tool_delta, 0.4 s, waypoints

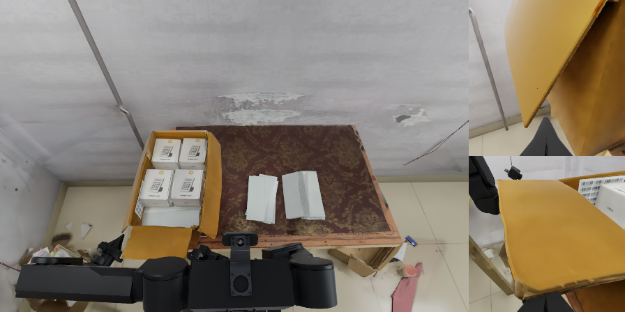R -170 1089 251, -91 25 33, 35 1 94, 0. L -460 1175 344, 35 16 92, 94 -1 -35, 0. Camera 1309, 2 83 55, 100 -2 0

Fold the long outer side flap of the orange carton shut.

R568524492508497496500 L501500515500499500500
